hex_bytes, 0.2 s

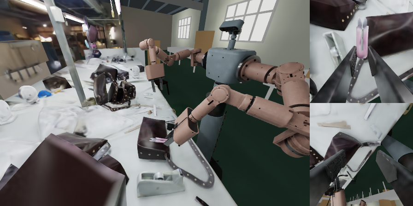R 21 358 864, 15 97 -21, 80 1 59, 64. L 58 457 440, -52 84 15, 20 -5 98, 21. Camera 652, 0 48 88, 100 1 0

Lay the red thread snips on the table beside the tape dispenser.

80080080080080080039367F44A638954817665FFF
